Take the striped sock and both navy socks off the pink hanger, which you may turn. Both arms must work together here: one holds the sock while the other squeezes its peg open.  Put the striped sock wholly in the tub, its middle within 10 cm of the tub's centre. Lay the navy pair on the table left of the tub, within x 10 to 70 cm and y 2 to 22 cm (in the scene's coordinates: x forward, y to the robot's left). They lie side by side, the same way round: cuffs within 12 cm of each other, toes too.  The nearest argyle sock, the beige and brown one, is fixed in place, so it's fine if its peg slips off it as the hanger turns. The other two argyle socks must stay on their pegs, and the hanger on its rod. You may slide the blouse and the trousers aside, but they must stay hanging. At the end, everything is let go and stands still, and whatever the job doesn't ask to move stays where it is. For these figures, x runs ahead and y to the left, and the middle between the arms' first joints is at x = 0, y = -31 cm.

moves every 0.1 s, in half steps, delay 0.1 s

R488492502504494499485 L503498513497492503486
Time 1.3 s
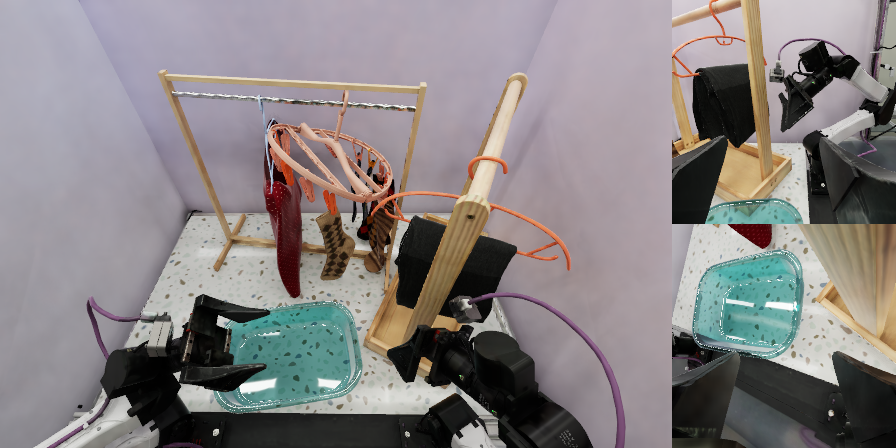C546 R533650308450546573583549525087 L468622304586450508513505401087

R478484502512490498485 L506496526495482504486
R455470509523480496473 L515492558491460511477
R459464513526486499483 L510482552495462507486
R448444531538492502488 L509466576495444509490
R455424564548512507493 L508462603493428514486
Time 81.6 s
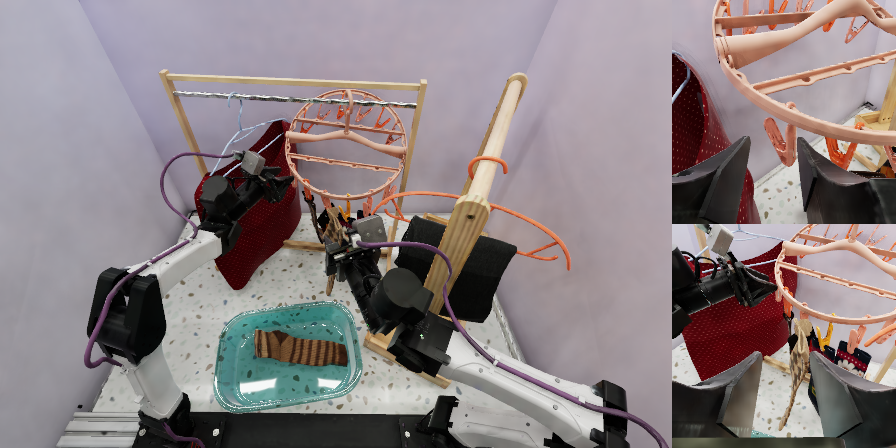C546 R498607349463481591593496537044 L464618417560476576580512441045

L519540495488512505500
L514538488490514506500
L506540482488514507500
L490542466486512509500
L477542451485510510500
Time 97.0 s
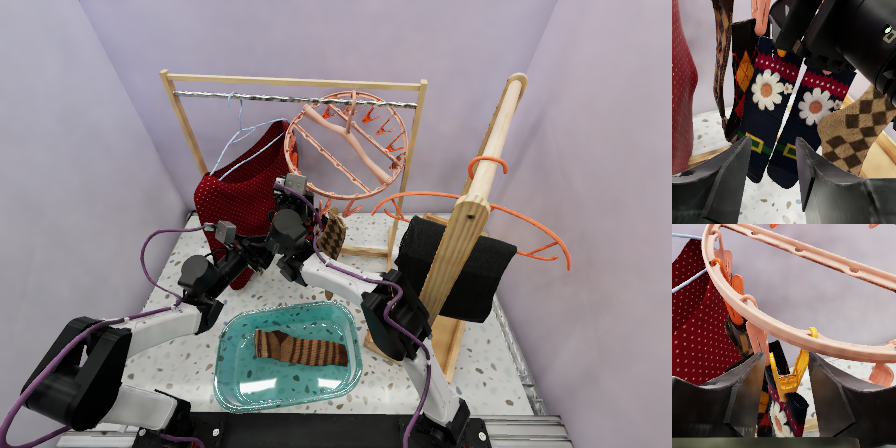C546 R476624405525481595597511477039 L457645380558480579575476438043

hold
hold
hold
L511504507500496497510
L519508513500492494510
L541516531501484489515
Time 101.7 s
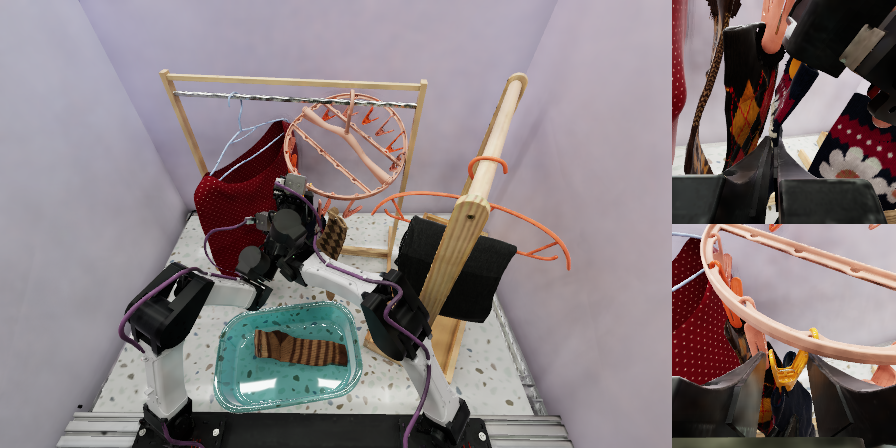C546 R476624405525481595597510477032 L474648403538465586581467451004

R504502505500500500490
R507504505500500500488
R509506505500502500492 L496500501
R511504507500502500494 L494500502
R512504505 L494498502
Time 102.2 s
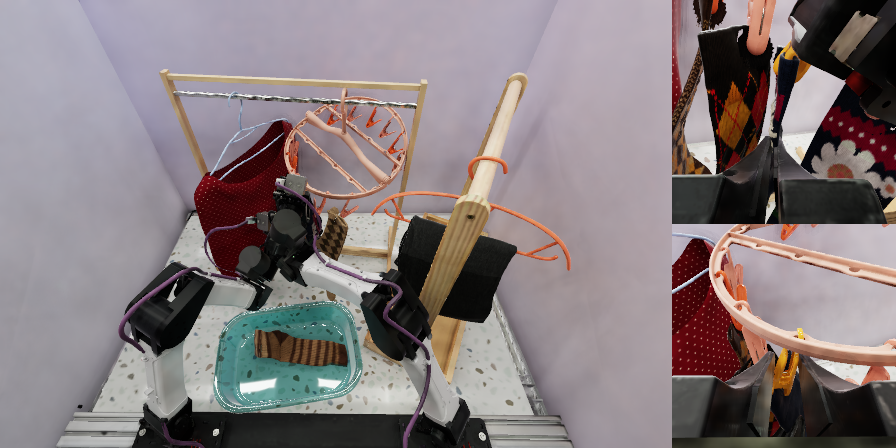C546 R476625405524481595597512478020 L475649402539466585580468450004

R512504505 L494498502
R511504504 L494498502
R511504504 L496498501
R508504504 L496498501
R508504504
R508504504
R508504504
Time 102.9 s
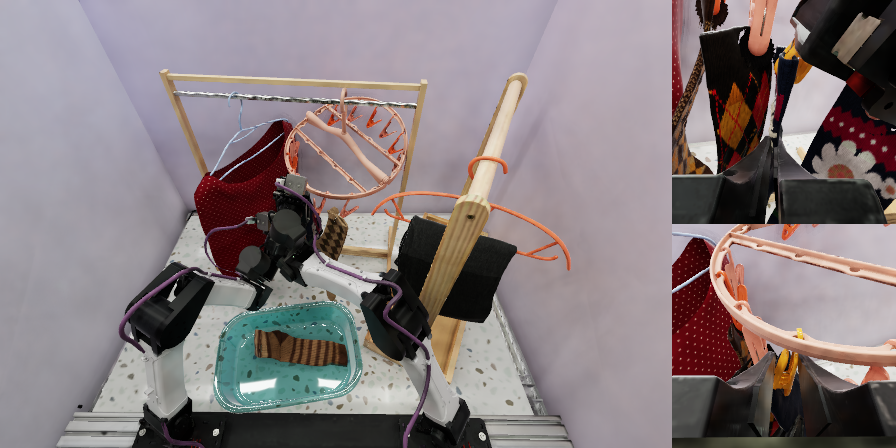C546 R476625405524481595597512478020 L475649403539466586581467451004

R507502502
R507500502
R506500500
R506500500
R507500499
R506500500
R504500499
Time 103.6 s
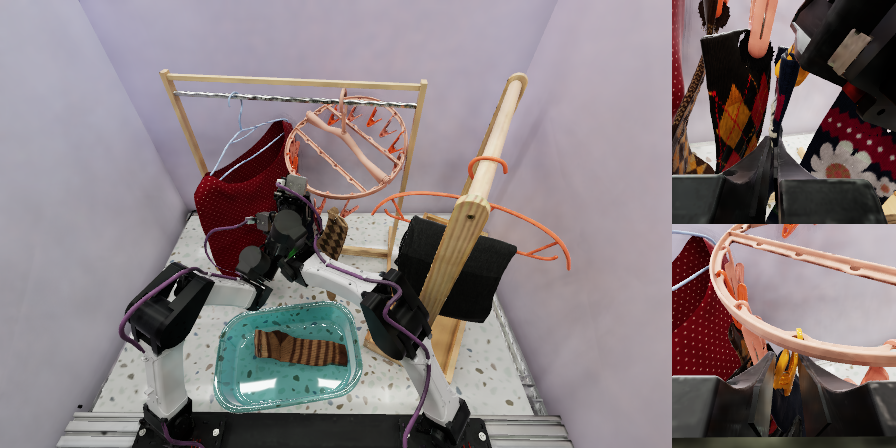C546 R476625405523481595597511478020 L475649403538466586581467451004

R504498499
R503498497
R503498497
R503498497
R503498497
R503498497 L499502498
R503498497 L499506498
R503498497 L499516498497500500496
R503498497 L499528498
L496538495494500502496
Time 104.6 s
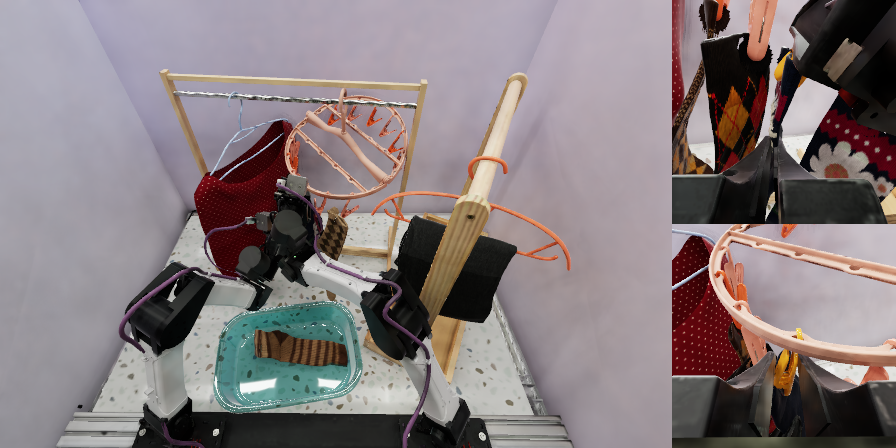C546 R476625405524481595597511478020 L475648403538465586581467451004

L494546492493500504496
L483542480490500506496
L479532468492502506496
R500496500500500500518 L471518459494502508496
R497496500500500500518 L463490456498502507496
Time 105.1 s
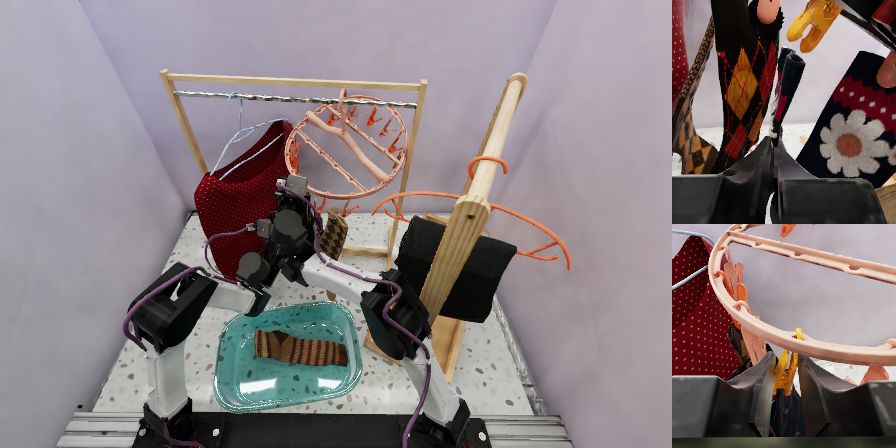C546 R477626405524481595597511478021 L473657400539471587582467453004

R494496500502500499525 L451452455505500506496
R488494502502498499512 L444434455511500507496
R486492502503498500508 L440438456509496511496
R483492504 L437450459506496516496
R481490503504496502500 L438458460503494519496
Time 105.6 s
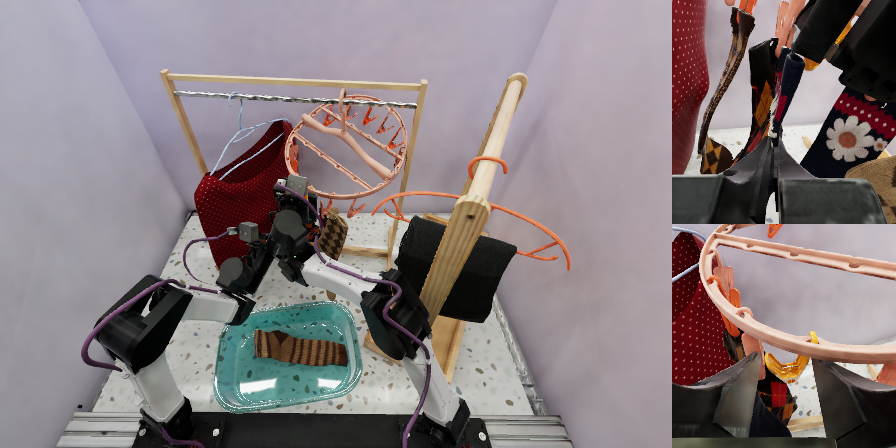C546 R478626405526482595596509475048 L464648393537468587583469453004

R480490504504494502500 L437460462501492520496
R479494494504492502500 L438454458501490523496
R477496485504488502500 L440460456498488525496
R480496485504488502500 L457486468494490524496
R479500465504482502500 L458496465488488526496
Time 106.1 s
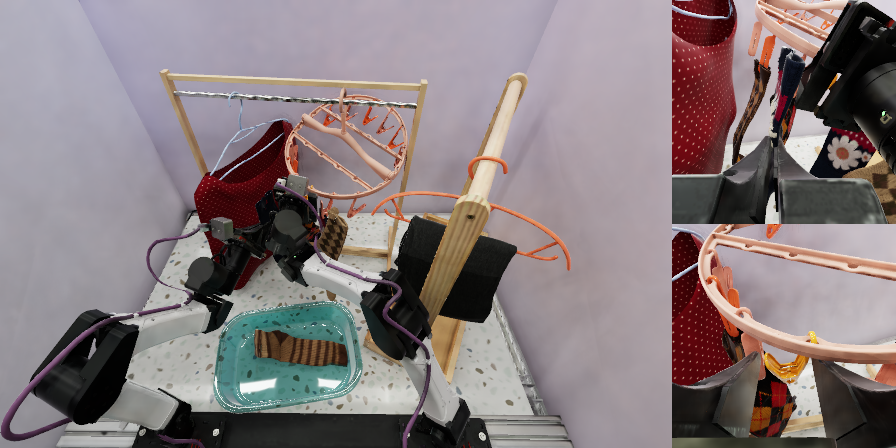C546 R478626405527482595596509474048 L452633385533464587588477458004

R475500442504474502500 L456508464482486528496
R475490440505474506500 L459520469481486527496
R470466424509468511500 L448512457484482524496
R468452415511464517500 L443520451482480525496
R473462424509466514500 L451538463478482524496
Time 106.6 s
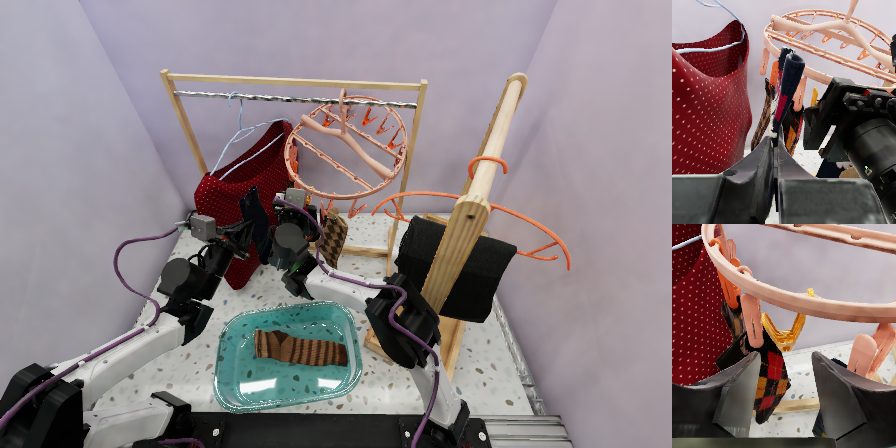C546 R477631397519484597598504481048 L445624377531466589592485463004

R467458420507464512500 L457538471480484520496
R463452419506462513500 L467542483483486517496
R463462419502464509500 L475554492480488517496
R468460409501462504500 L482552497483490514496
R474460407500460503500 L486542499486494512496
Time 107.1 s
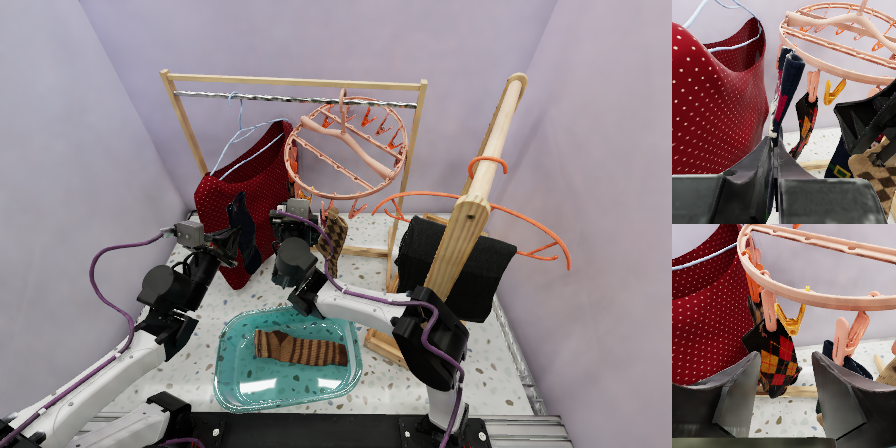C546 R474624381504483598600508497048 L439624370526472592595490470004

R482472416499462498500 L490536501489496509496
R498472420499462498500 L493536501489496509496
R512474424499462496500 L493532501491496508496
R524480425498462491500 L493530501492496506496
R532478426501464492500 L493524501494498505496
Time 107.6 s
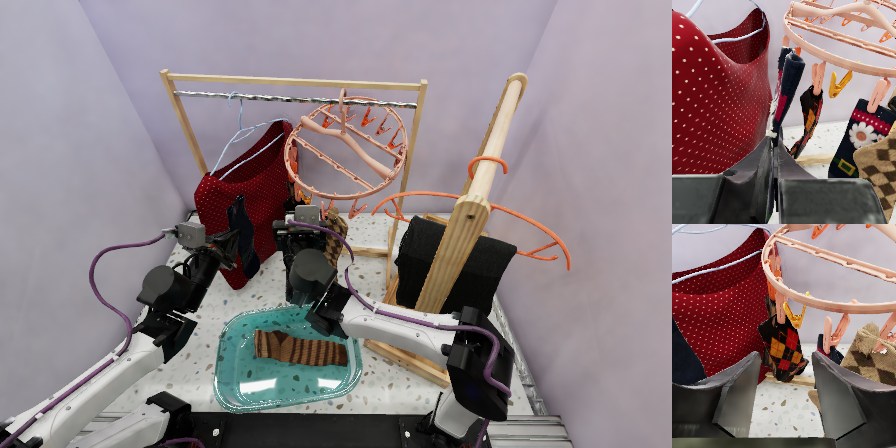C546 R480617367489484598599506512048 L439626370526475593595491472004

R535476429501464492500 L494516500
R536484431502464490500 L497504500
R514498449499470490500
R512504458499472490500
R509508467498476488500
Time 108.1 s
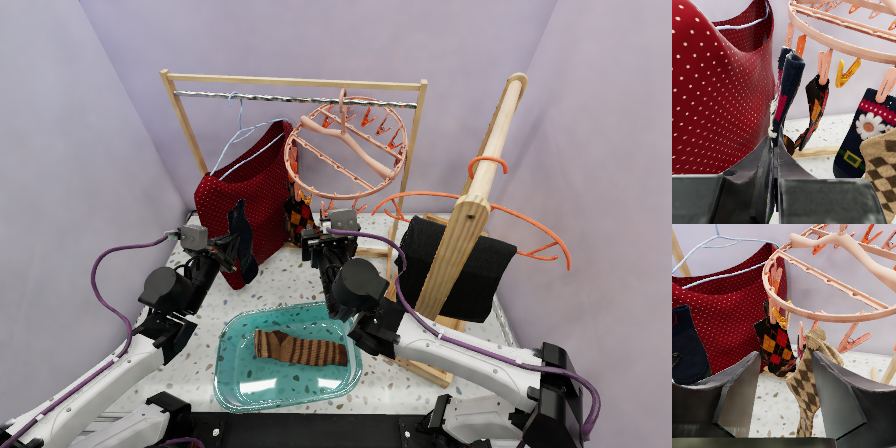C546 R491609357478480595597504523048 L438629370525478594596492473004

R510518468498478486500
R513510468499480490500
R509506474501482492500
R502510480501484492500
R497516484499484490500
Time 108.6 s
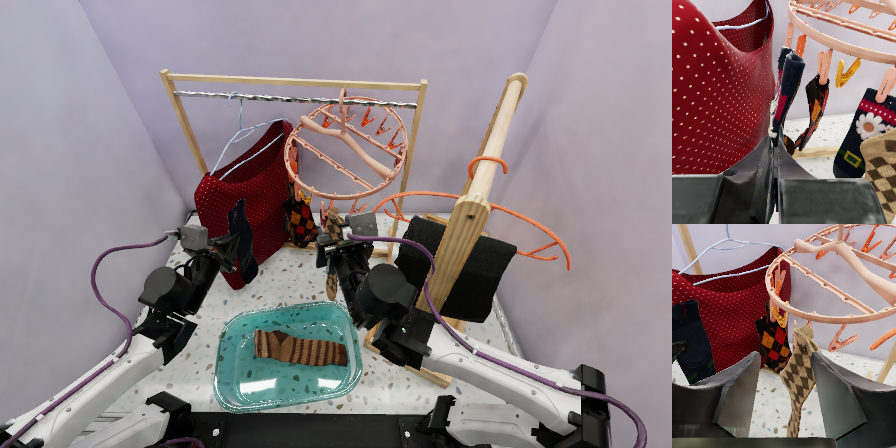C546 R497606352470479593595501530048 L438629370525478594596492473004

R494520487498486488500
R494518487498486491500
R496514485499486493500
R496514485499486493500
R493514488499488493500
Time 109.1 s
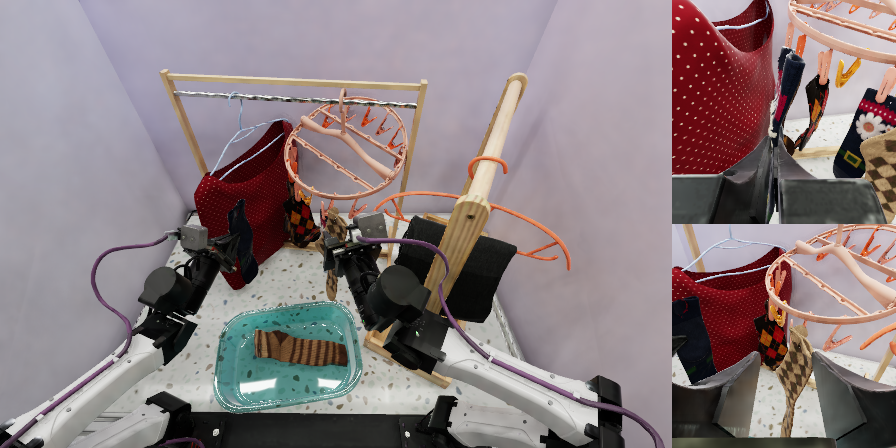C546 R499605350467480592594499533048 L438629370525478594596492473004

R489516491499490493500
R484520493498490494500
R481522495498490494500
R481520495498490494500
R482518494499490496500
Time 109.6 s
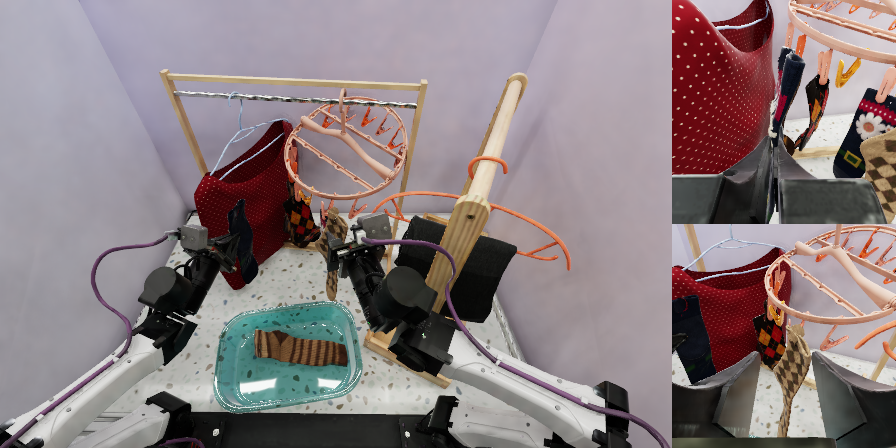C546 R500605349466480592594498534048 L438629370525478594596492473004

R483516496497492497500
R489510496499494498500
R494502500
hold
hold
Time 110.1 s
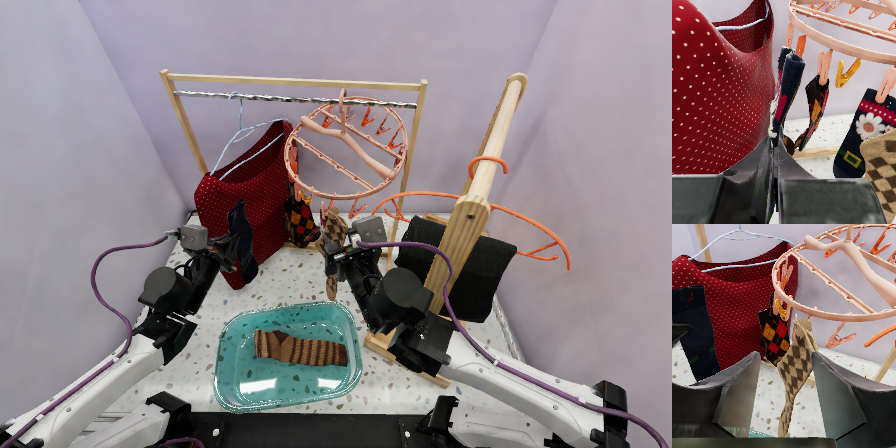C546 R498607349462481591593495537048 L438628370525478594596492473004

hold
hold
L483502499497498503496
L468504496494496502496
L427510488488492505496
L397516480481490505496
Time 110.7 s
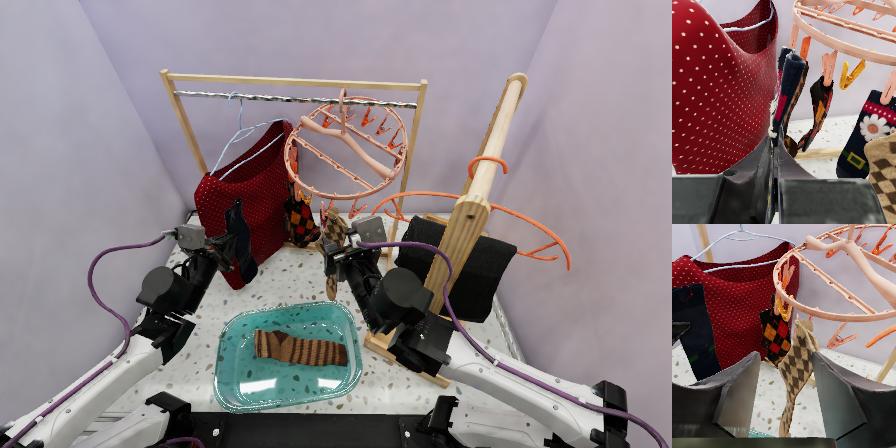C546 R498607349462481591593496538048 L435628371523478595597493475004

L375524472474490509496
L373534470467494507496
L380542472461498507496
L388540472460502505496
L392536468461504504496
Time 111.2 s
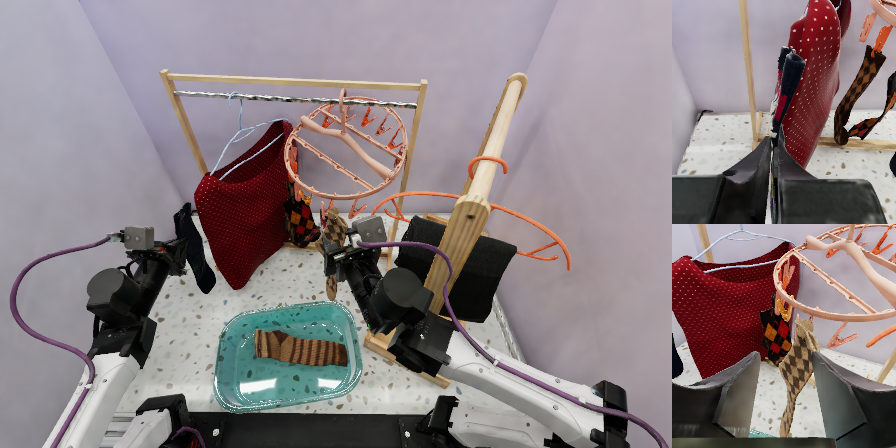C546 R498607349462481591593496538048 L404629367506488599600496494004

L395534468464506504496
L393532469465506505496
L392534473465506505496
L397540471464506504496
L405540470463506505496
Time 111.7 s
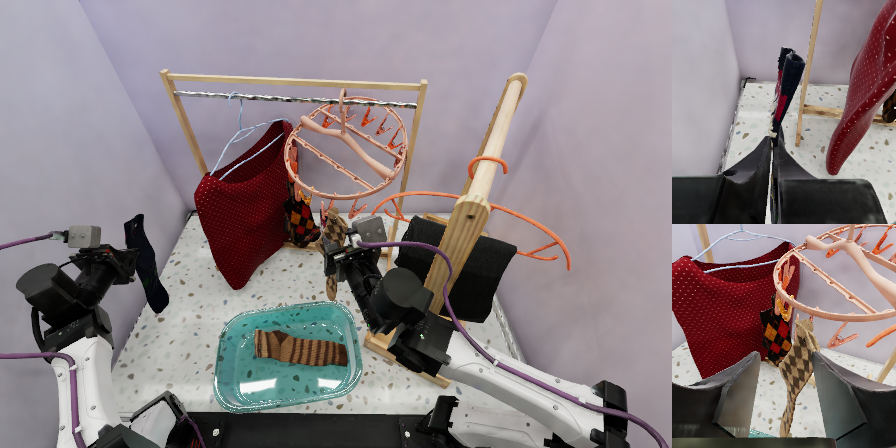C546 R498607349462481591593496538048 L372634361495509599600498505004

L436556467453508506496
L460570468443510506496
L486594465430510504496
L494616458422508500496
L499632459418502501496
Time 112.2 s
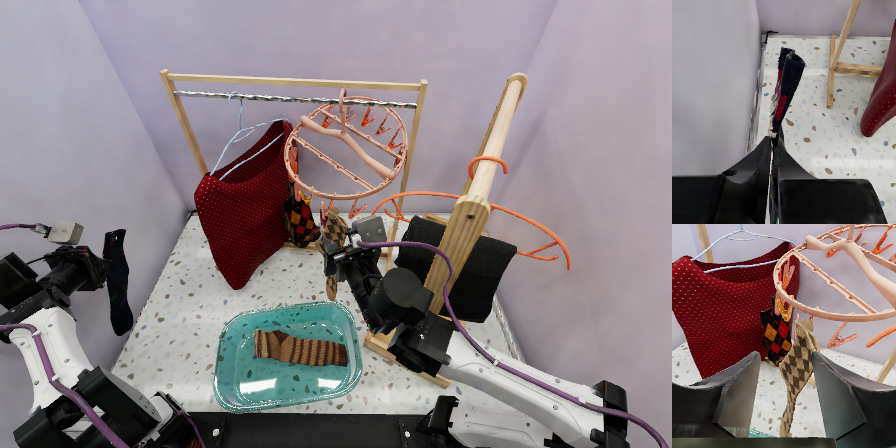C546 R498607349462481591593496538048 L359645358494538592600505505004

L503638463419500503496
L509640474423500505496
L502634480428498508496
L495626491435496510496
L493620498439494512496
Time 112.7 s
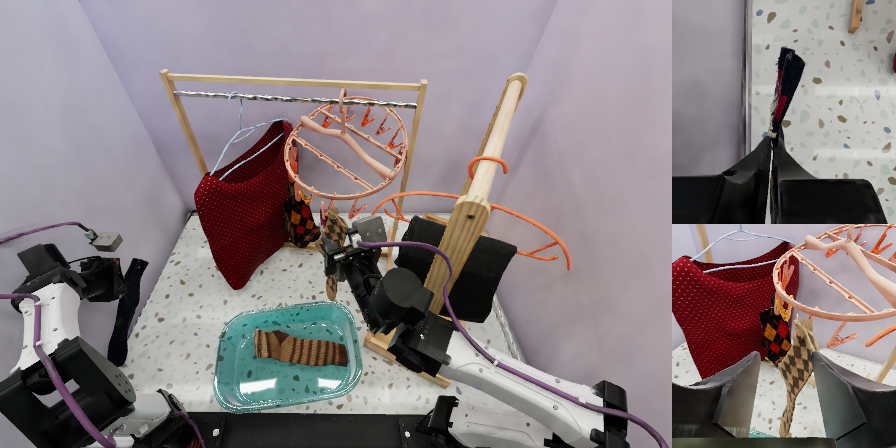C546 R498607349463481591593496537048 L360670357494573568600508500004

L494610508445492512496
L493600516451492513496
L491582523459490516496
L487566532467488517496
L487546532478488521496
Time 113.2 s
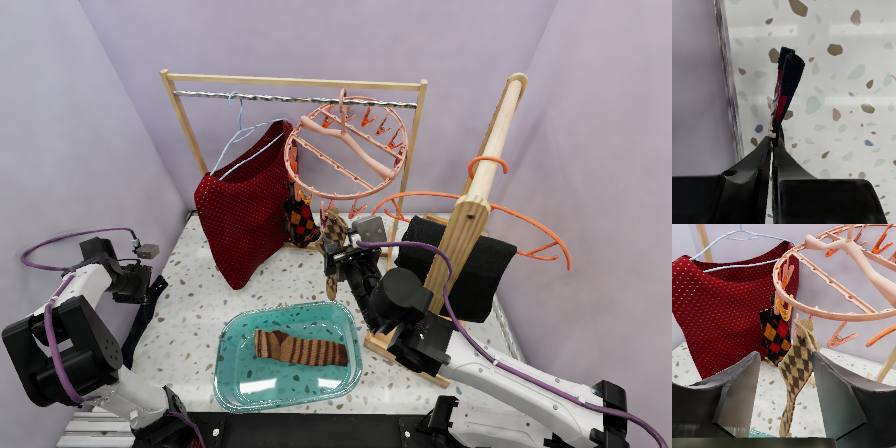C546 R498607349463481591593496537048 L361692360488590542599515496004

L489534530484488521496
L495526522489490527496
L499522517491490533496
L505518509493490542496
L512522495494490549496
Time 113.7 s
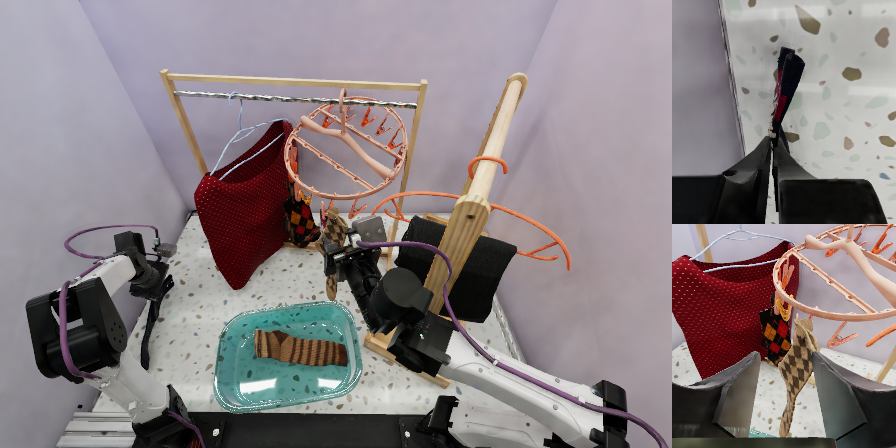C546 R498607349463481591593496537048 L362697368472588537595532496004

L509522482492490543496
L501510483495490538496
L493494488499488524514
L491494486502488514513
L505500481500490503526
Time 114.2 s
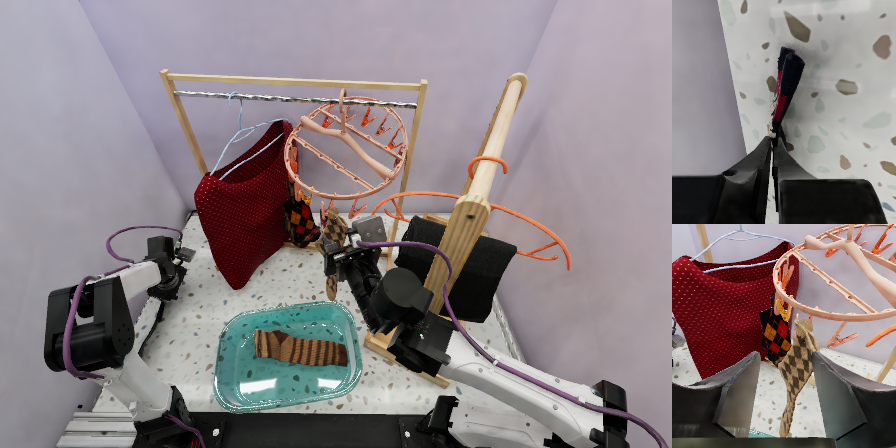C546 R498607349463481591593496537048 L365700368456583535587549495010

L519508476498492494515
L531512474497494487518
L539514475496496483508
L542520475496496480506
L545524473493498480500
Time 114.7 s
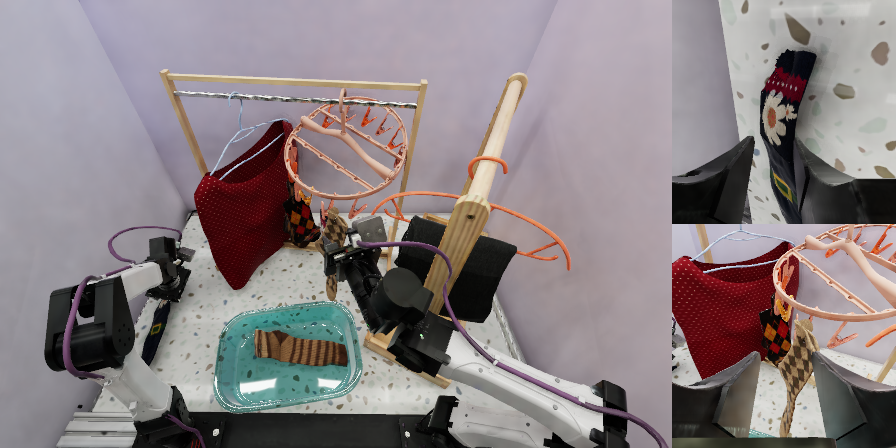C546 R498607349463481591593496537048 L367701368457583536589546499037

L544530471493498482500
L541534471491498486500
L534532472491498489500
L528528477494498492500
L522510479494498490500
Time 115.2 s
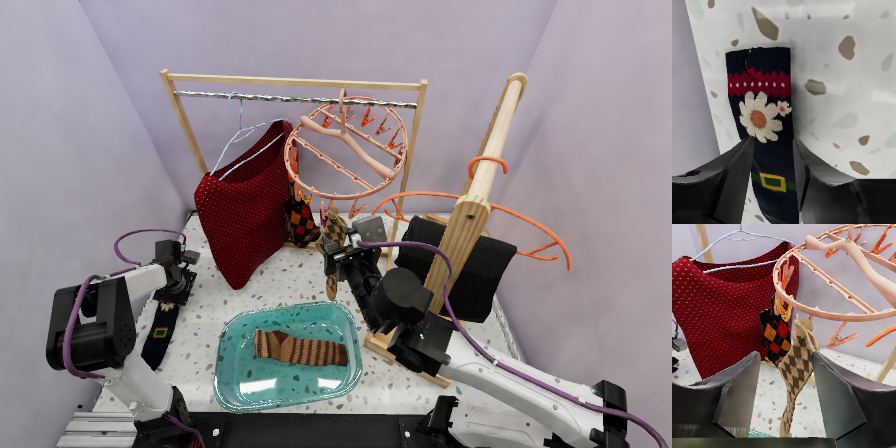C546 R498607349463481591593496537048 L372705367461585536591542499037

L518498477494498487500
L521468475495498478496
L522438471497500471500
L532406470505504465483
L534382472512504461486
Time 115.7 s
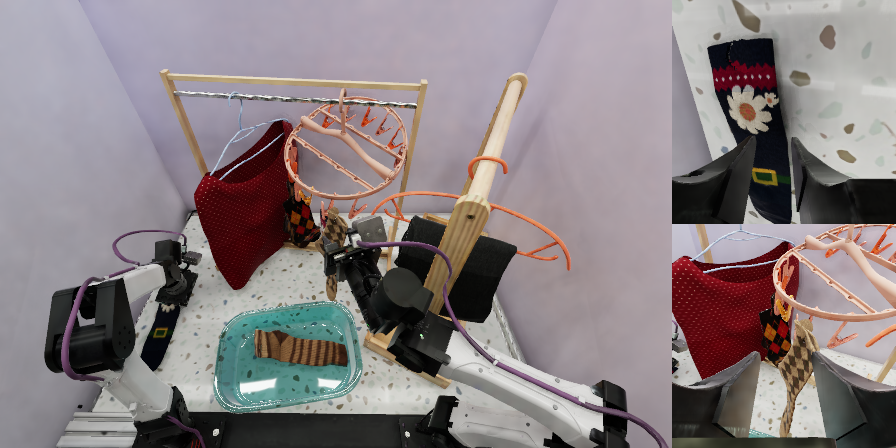C546 R498607349463481591593496537048 L374703365468588535594535497033

L553380463519512458478
L571388454521520456487
L583400449522526455483
L585404449524528457492
L573428457519526463500
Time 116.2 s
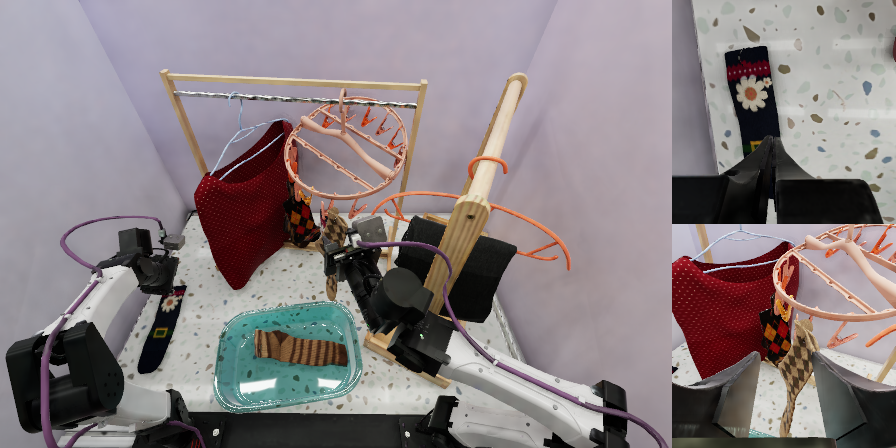C546 R498607349463481591593496537048 L382678363490582556599515495000

L562450461511522470500
L545476470502518477500
L533494475496512483500
L523500478494508487500
L516498482495506491500
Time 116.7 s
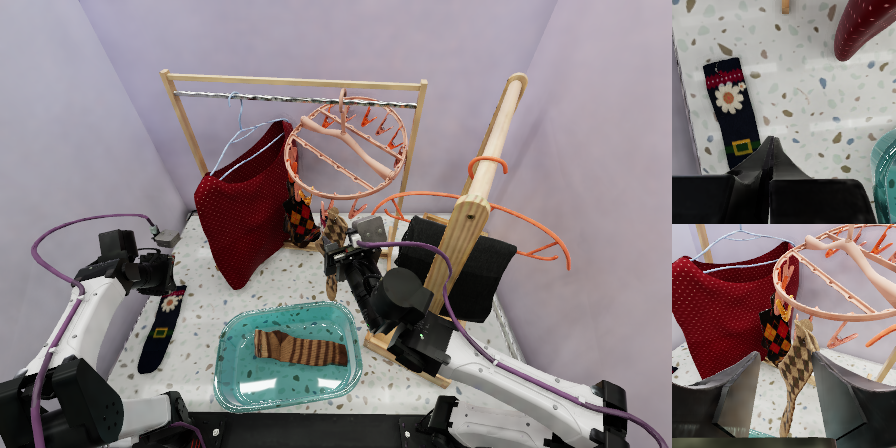C546 R498607349463481591593496537048 L388672360503578562599505489000

L513498481494504492500
L511498483495504494500
L510496484495504494500
L508494491
L505490496
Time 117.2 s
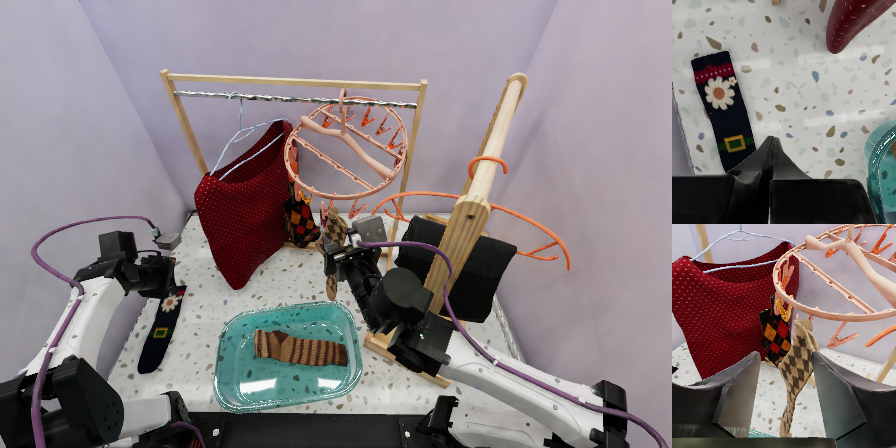C546 R498607349463481591593496537048 L390673358506580559599502487000

L501490502
L500492503
L497498503
hold
hold
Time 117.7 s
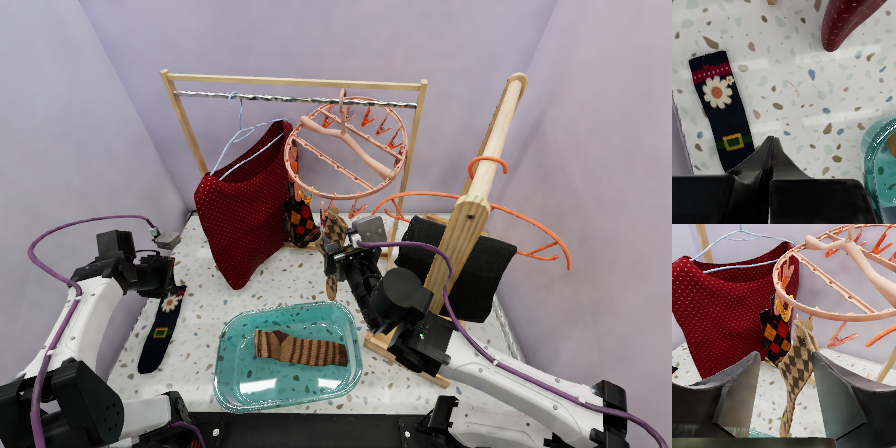C546 R498607349463481591593496537048 L390671358507580560599501486000

hold
L512492505507500499514
L526484507512502498508
L563462513527504495511
L594448518540504492500
L623440522549506487510
L628438525552504485507
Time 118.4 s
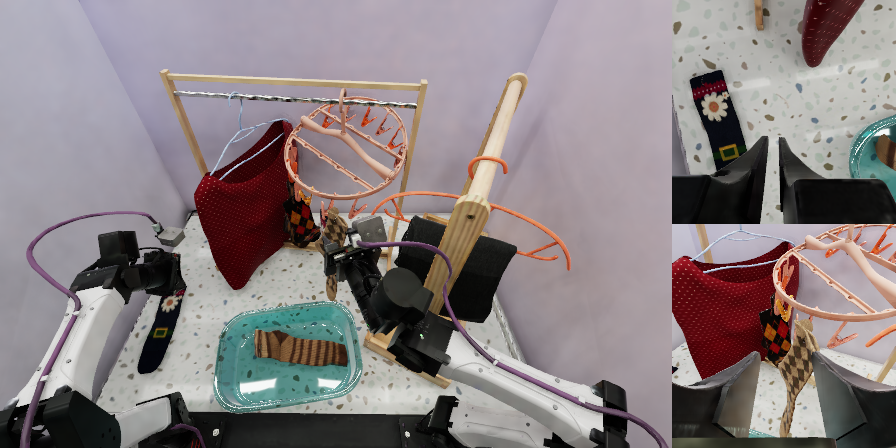C546 R498607349463481591593496537048 L399664359511571570598504481012

L621438532554498483511
L616438539554494481507
L611438542554492481511
L608432548556490479507
L608430558556488482511
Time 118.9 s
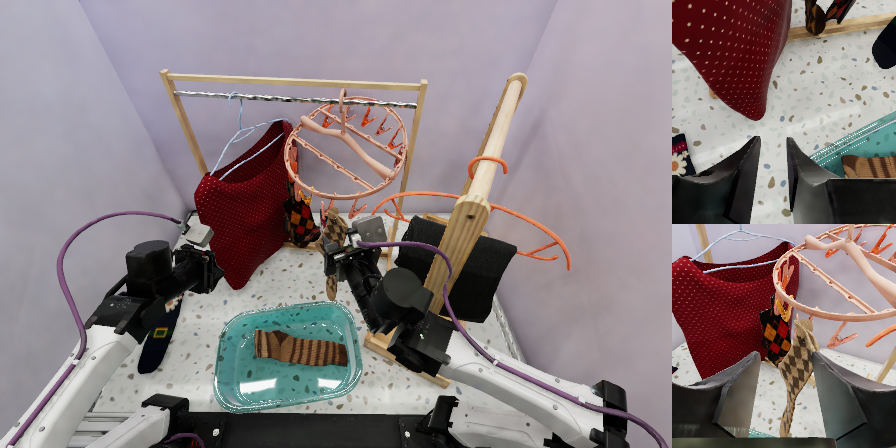C546 R498607349463481591593496537048 L429649361527540588595504469030

L606432565554486483507
L607434572551486483512
L605440576550486484507
L606440573550486484510
L607428572551488483505
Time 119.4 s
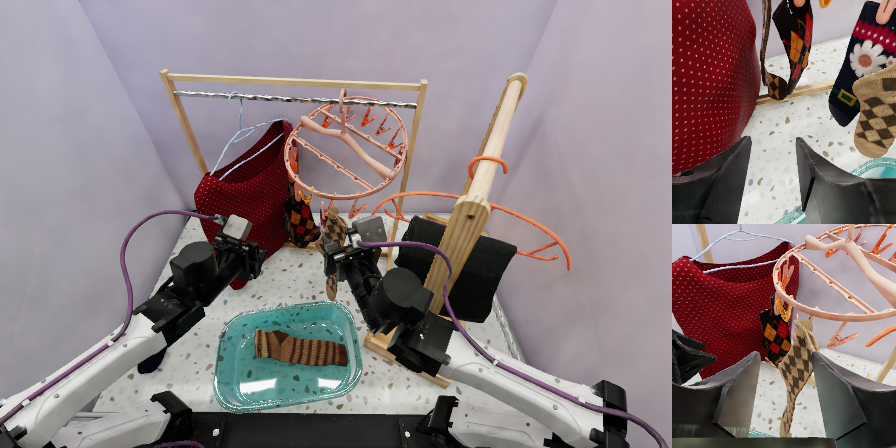C546 R498607349463481591593496537048 L452641370532517593594508467043

L598420577550488484506
L588408583548488483500
L570410590544486481500
L560424590538484484500
L542444572528486487500
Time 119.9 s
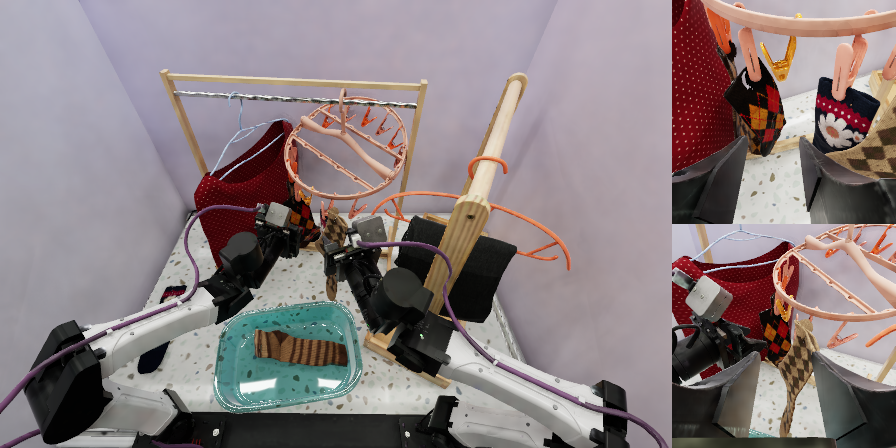C546 R498607349463481591593496537048 L471634385531496595594511469049

L531460552519488489500
L515470527514490491500
L505474512511492491500
L502484506509494492500
L503494503505494493500
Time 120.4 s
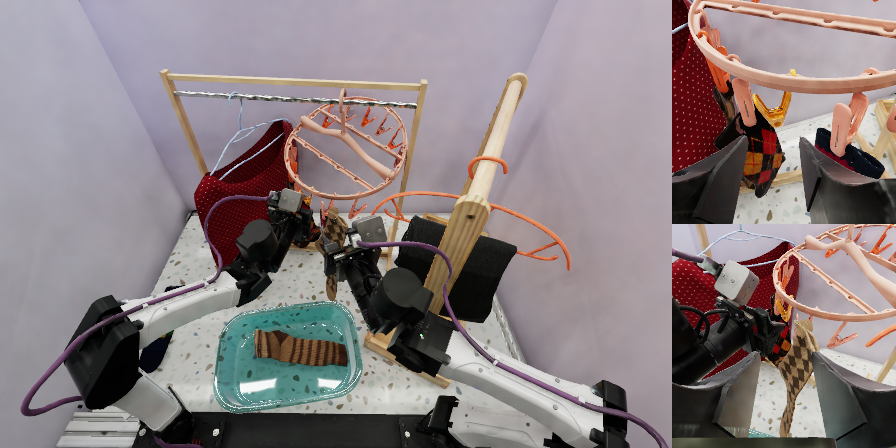C546 R498607349463481591593496537048 L476628393528487595596511473049

L503496503503494495500
L503500503503494495500
L503500503502496496500
hold
hold
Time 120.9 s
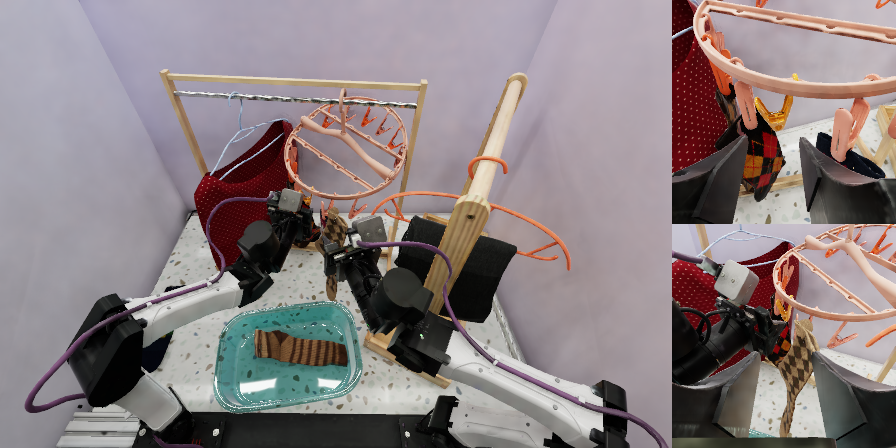C546 R498607349463481591593496537048 L476628394526485595596510476049

L502496499
hold
hold
hold
hold
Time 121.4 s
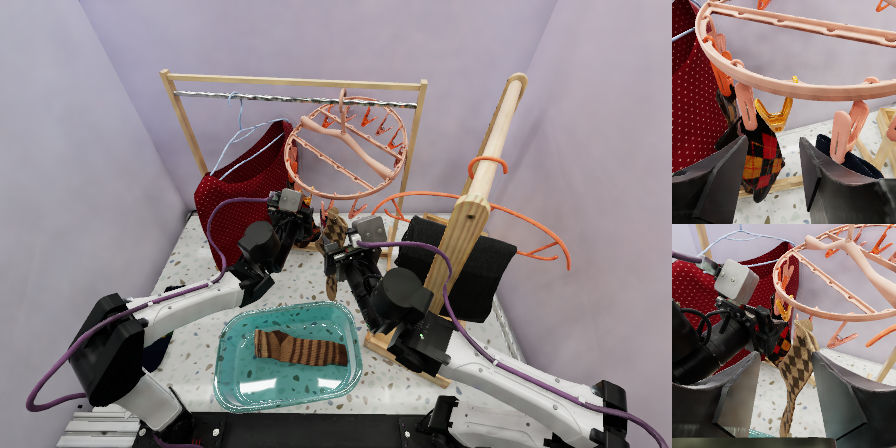C546 R498607349463481591593496537048 L476627393525484595597509476049

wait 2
L502502506
L503502513
L506502529
L509506542
L513508549
L509508555
L504510546
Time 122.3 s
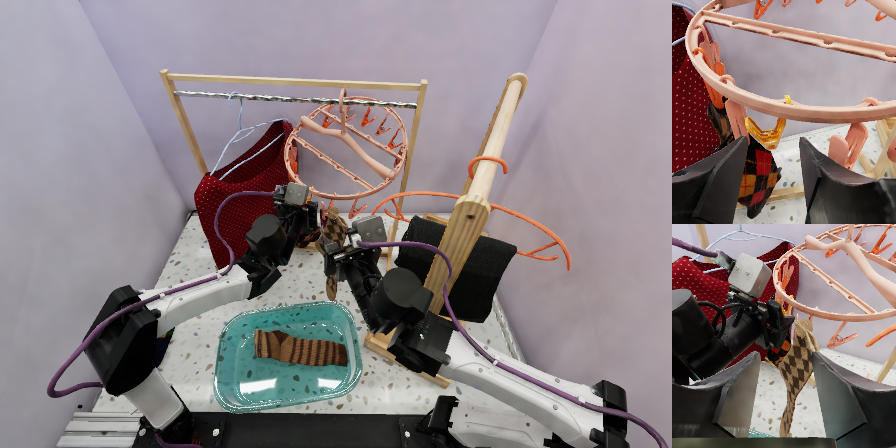C546 R498607349463481591593496537048 L480626400524482595597508477049

L501510536
L501514520495502504478
L500514513495504504478
L501516510495502504474
L503516510495502504488
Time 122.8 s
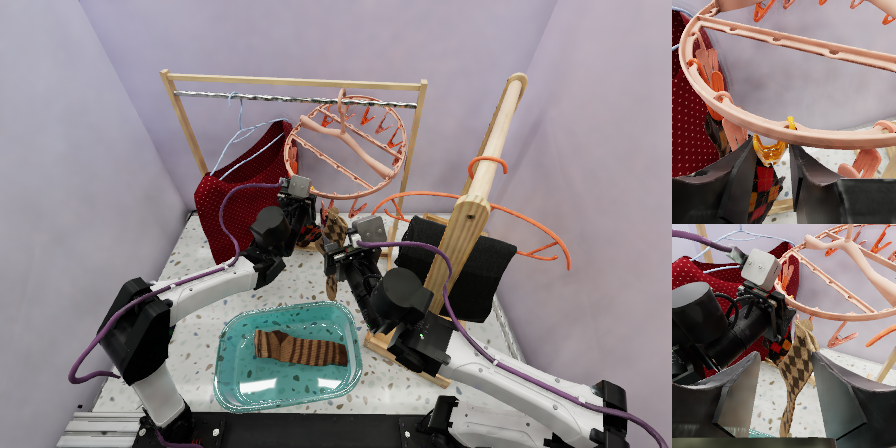C546 R498607349463481591593496537048 L480625403524482595597509477028

L502514509494502502491
L502508509
L501504504
L501504504
L495502507499506498500
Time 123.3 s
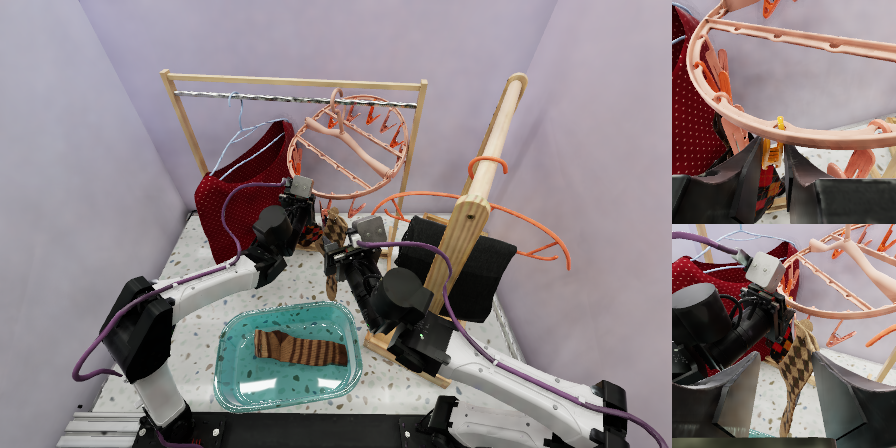C546 R498607349463481591593496537048 L481627404524484596597510477020

L492502509499508498500
L481500518499514498500
L472496523499518498500
L468492527499522498500
L466490528499526498500
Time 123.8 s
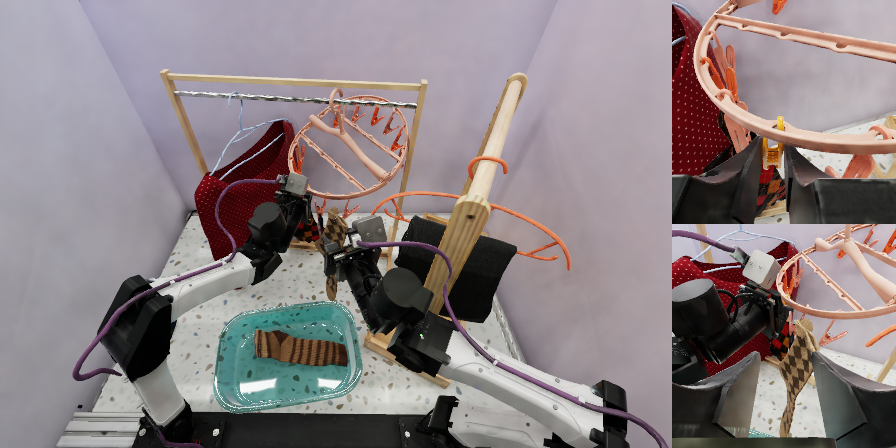C546 R498607349463481591593496537048 L478627407528484595596510474020

L475488529499528498500
L476486531499530496500
L478486536498528494500
L482484538499530493500
L487482537499528493500
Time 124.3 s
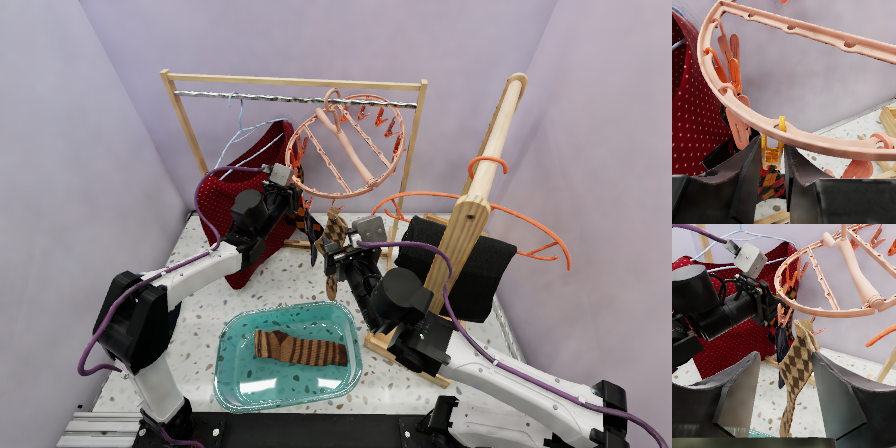C546 R498607349463481591593496537048 L471627416542487590591512459021

L490480535501528492500
L491478533501524492500
L491476533501520492500
L489474533502518490500
L484474534502516490500
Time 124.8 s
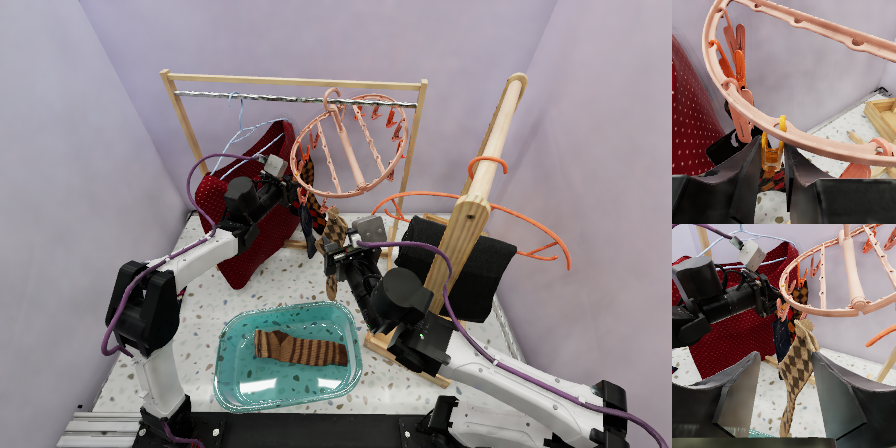C546 R498607349463481591593496537048 L472628423556488582583511445021

L482474528502512490500
L482474523499506490500
L482476510499502490500
L483476501499498490500
L481476493499496490500
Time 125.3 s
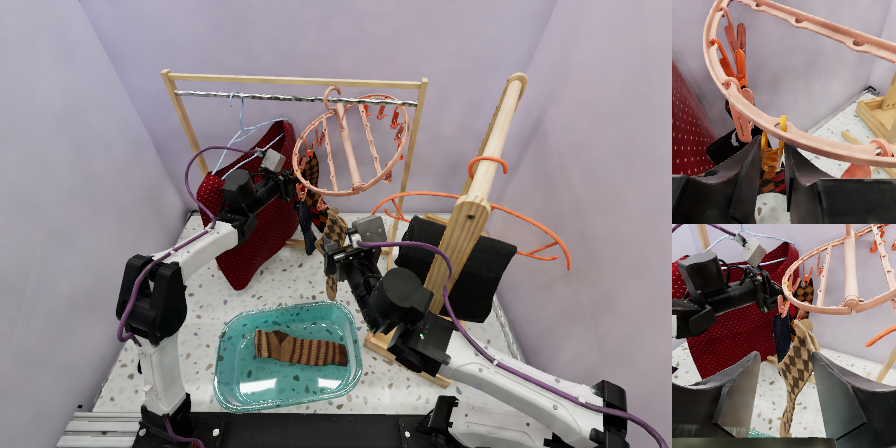C546 R498607349463481591593496537048 L472628426562487578579510439021

L478474487501496492500
L477474482501496492517
L476474478501496492517
L475474477501494492521
L479470475503496495509
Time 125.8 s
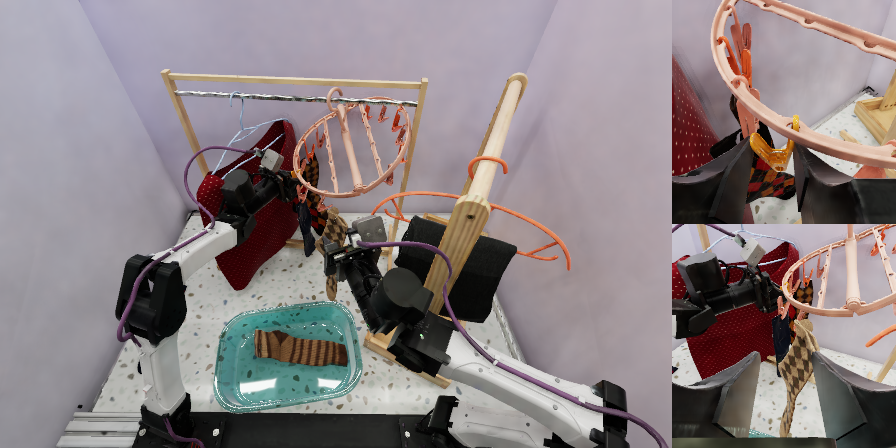C546 R498607349463481591593496537048 L471628426561488578579508439038

L480470480503496495506
L482470481506498495500
L483470483506498495500
L483470483506498495500
L479472478505498496500
